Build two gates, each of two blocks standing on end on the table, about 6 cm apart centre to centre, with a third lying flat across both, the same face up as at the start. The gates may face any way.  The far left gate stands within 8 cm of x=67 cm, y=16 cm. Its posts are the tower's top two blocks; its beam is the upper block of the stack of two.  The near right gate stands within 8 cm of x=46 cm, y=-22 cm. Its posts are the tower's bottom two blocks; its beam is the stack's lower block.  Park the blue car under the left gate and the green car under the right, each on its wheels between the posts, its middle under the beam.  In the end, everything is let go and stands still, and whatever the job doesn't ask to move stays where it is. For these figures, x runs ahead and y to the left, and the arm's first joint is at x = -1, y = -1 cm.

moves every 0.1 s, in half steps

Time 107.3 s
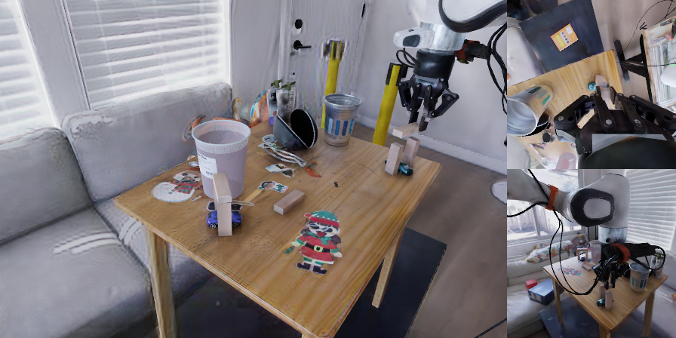C531 R596584434501600499553499415024e657500332

R502506498
R501504496
R499502494
R499498494
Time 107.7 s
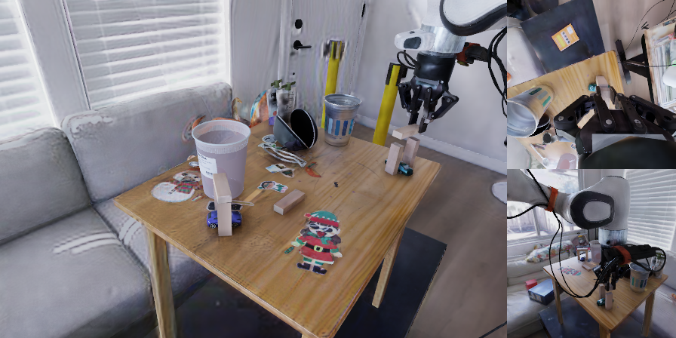C531 R597585434500600500553500415024e658500332

R499498494
R499498496
hold
hold
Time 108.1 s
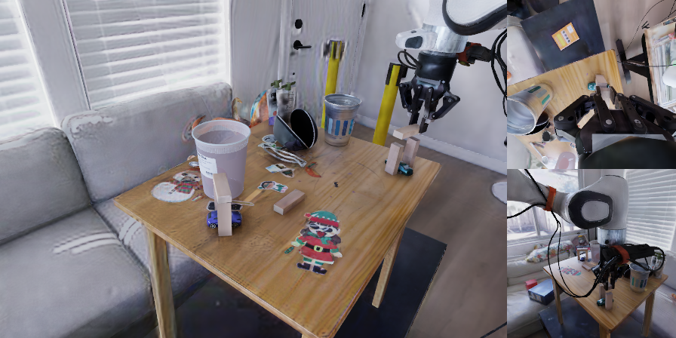C531 R596585433499600500553500415024e659500332

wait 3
R499508504
R501516506
R501520504
R499522504
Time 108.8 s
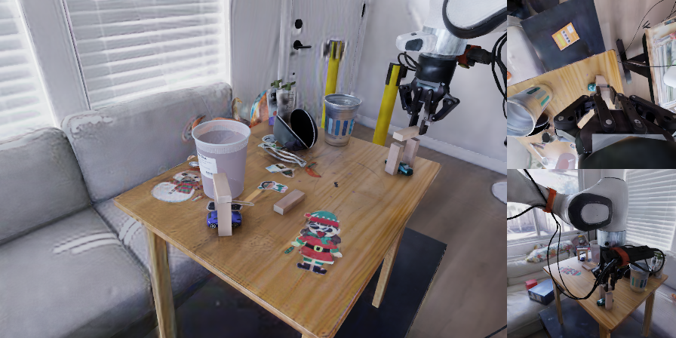C531 R597586433499600500553501415024e659500332

R499520504
R499516506
R499512506
R499508506
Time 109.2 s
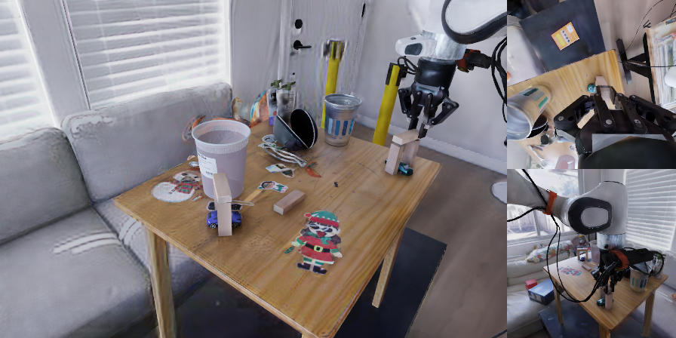C531 R597588433499600500553501415024e659500332

R499506506
R499504506
R499504506
R499504506
R499502506
R499500506
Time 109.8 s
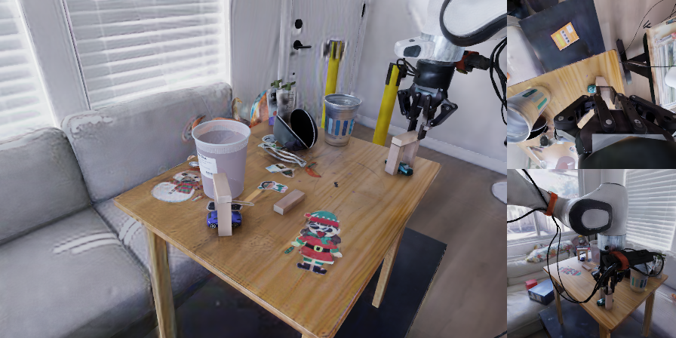C531 R597589433500600500553500415024e658500332

R499498504498500500524
R499496504498500500524
R497494504498500500524
R498494502498500500517
